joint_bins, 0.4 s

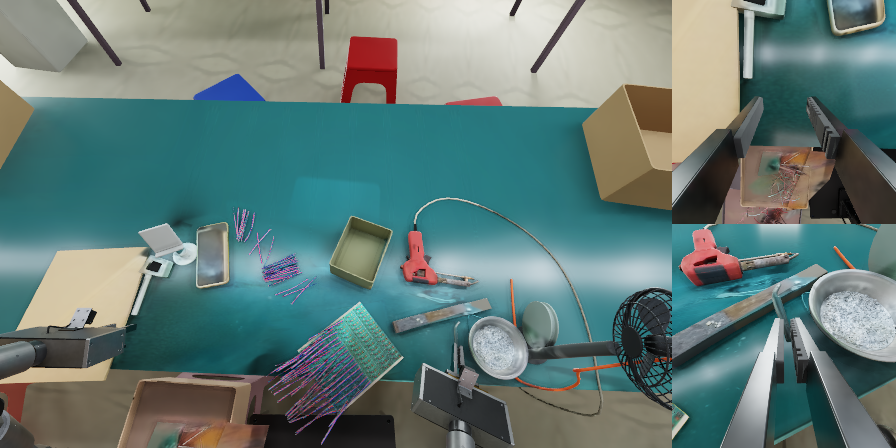R joints 113 -71 -135 -125 -20 107 61, 357 -322 66, 72 -33 -61, -41 -91 1, 6. L joints -111 -84 106 -133 -9 134 -22, 398 401 130, 30 0 -95, -2 -100 -1, 37. Camera 334 -58 767, 43 1 -90, 0 -100 -1

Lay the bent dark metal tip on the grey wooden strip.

159 73 132 172 83 174 128 0 128 128 128 128 128 128 128 100
